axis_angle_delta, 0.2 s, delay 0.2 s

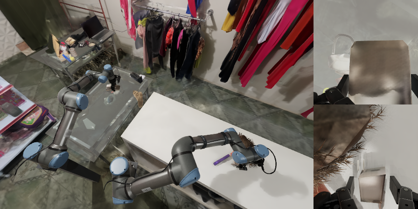R 195 -1151 20, 0 1 -100, -100 -1 0, 56. L 852 81 -46, 0 0 -100, -98 -18 0, 88. Camera -160 -572 1163, 58 9 -81, 16 -99 0

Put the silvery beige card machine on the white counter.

right position: 0.0 0.1 -0.3; rotation: -0.88 0.18 0.43 0.1; gripper: 5.6
left position: 0.1 0.4 -0.1; rotation: -0.12 -0.91 0.40 0.3
